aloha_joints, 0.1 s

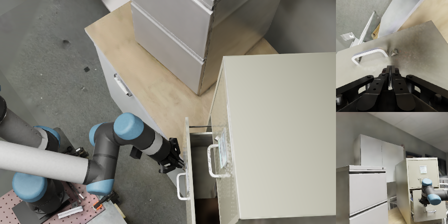R joints -223 -100 123 -147 -96 189, 444 -270 289, 33 -46 -82, 81 59 0, 1. Camera 196 -540 1645, 22 30 -93, 80 -60 0
[-3.896, -1.749, 2.140, -2.561, -1.680, 3.297, 0.01]

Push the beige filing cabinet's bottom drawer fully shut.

[-3.878, -1.627, 2.036, -2.582, -1.693, 3.313, 0.00]
